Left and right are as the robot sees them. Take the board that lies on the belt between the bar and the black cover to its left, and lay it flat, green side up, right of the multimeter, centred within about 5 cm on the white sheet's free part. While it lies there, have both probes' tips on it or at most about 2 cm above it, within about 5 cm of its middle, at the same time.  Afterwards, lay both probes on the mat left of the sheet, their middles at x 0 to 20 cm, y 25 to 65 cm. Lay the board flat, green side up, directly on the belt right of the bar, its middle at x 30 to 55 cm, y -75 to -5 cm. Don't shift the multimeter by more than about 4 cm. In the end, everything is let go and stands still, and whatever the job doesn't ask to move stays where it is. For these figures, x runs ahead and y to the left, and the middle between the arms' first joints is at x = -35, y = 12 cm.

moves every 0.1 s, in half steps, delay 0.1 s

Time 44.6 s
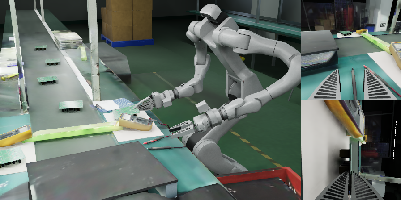C520 R475684740407521471480402493003e597634829 L524677636407536494493500600058e668591639

R481472503496500511500
R490486500
R494492499
R496494499
R496494499
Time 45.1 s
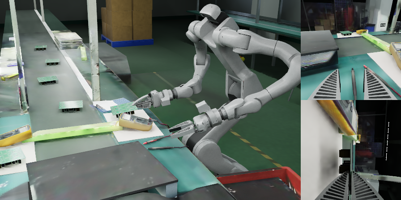C520 R473681741406516471485401494003e597635829 L524677636407536494493500600058e668591639

R496496499
R496496499
R496496499
R498498500
R498498500
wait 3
R490500500
R482500499500498500498
R463500494500494498498
R449502491500494498498
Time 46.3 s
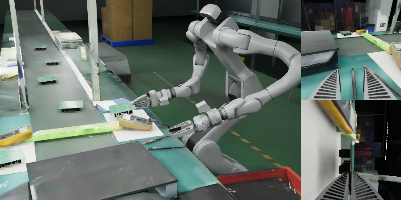C520 R469681741406517470484401494003e593636829 L524677636407536494493500600058e668591639

R439496489500492498498
R435500489500492498498
R435496487502492498498
R435500487502492498498
R433500488500492498498
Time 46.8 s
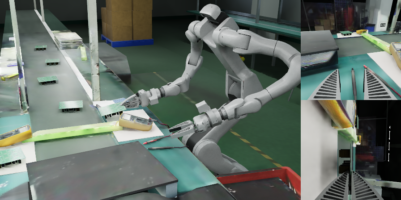C520 R452681738409518464483402493003e582638831 L524677636407536494493500600058e668591639

R433502490500492498498
R433500490502494498498
R435502491502494498498
R433502490502494498498
R433506490
